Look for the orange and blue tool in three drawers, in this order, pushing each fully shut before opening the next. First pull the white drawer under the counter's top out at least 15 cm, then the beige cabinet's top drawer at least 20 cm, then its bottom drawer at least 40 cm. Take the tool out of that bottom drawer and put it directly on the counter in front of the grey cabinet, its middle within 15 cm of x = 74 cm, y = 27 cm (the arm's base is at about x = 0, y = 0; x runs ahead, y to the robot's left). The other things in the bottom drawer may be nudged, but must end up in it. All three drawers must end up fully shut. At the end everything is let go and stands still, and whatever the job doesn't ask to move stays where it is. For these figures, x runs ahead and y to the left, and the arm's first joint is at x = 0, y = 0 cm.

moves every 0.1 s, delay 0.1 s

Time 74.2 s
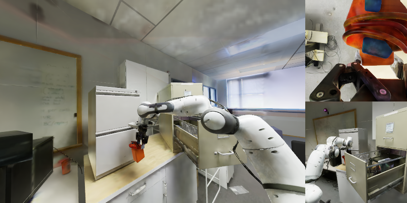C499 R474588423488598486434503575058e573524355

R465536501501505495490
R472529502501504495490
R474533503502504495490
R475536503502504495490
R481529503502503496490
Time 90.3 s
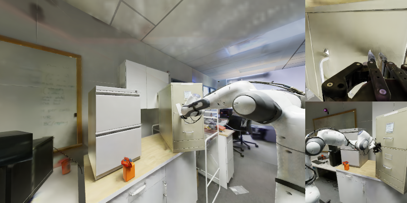C499 R577542498488561578492421561018e606506333

R510477458505501501540
R508485464503501501540
R506494473502501501540
R504502482501501501539
R503506487501502501530
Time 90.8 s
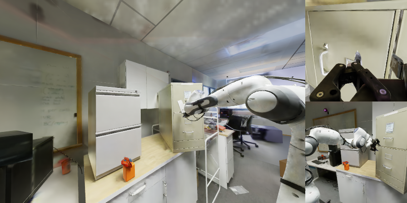C499 R579533490488558581491418557062e610504325

R503506490501502501522
R503504491501502501513
R502501492
R501499494
R501499497
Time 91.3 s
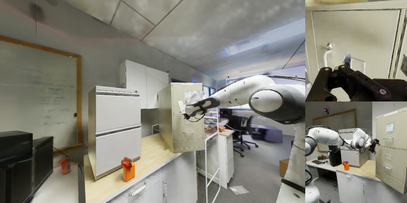C499 R580535488489558581492419558088e610503323

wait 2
R500500502
R499500502
R499500502
R499500502
R500500502
R500500502
R500500502
R500500502
R500500502
R500500502
R500500502
R500500502
R500499502
R500499502
R500498502
R500498502
hold
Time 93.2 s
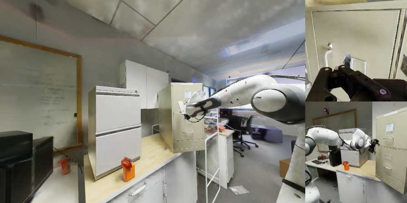C499 R580535487489557581493418557088e611503322

hold
hold
hold
hold
hold
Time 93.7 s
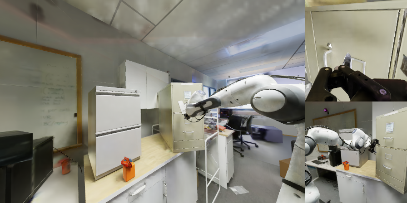C499 R580535487489557581493418557088e611503322

done
